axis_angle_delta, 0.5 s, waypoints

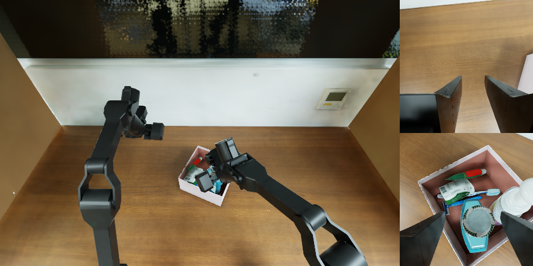R 367 -41 165, 52 32 -79, 53 -85 1, 65. L 499 235 218, 41 -4 -91, -10 -99 0, 27. Camera -48 12 826, 68 0 -73, 0 -100 0

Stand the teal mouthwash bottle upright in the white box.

right position: -0.2 -0.4 0.4; rotation: 0.08 0.89 0.45 0.2; gripper: 6.1
left position: 0.0 -0.1 0.1; rotation: -0.73 0.68 -0.08 0.3; gripper: 2.8
